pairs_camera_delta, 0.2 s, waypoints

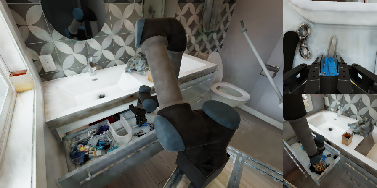R -17 220 1030, -14 88 46, -57 -45 69, 27. Camera 522, 0 -83 -55

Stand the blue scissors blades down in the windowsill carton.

rotation rx=+0.0 ry=+0.0 rz=+0.0 grip=+8
